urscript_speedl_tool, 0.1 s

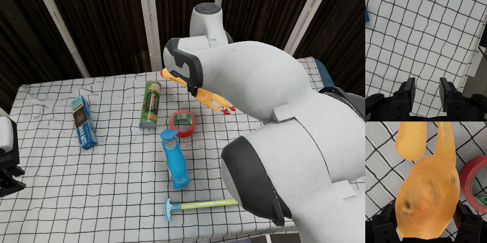R 63 711 559, 0 100 0, -59 0 -81, 57. L -381 539 160, 0 100 0, 39 0 -92, 28. Camera 851, 0 87 50, 100 0 0

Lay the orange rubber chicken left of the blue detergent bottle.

speedl(in_tool([-0.043, 0.046, -0.006, 0.03, 0.03, 0.39]), a=5) # right
rq_move(201) # right
speedl(in_tool([0.000, 0.000, 0.000, 0.00, 0.00, 0.00]), a=5) # left
rq_move(171) # left
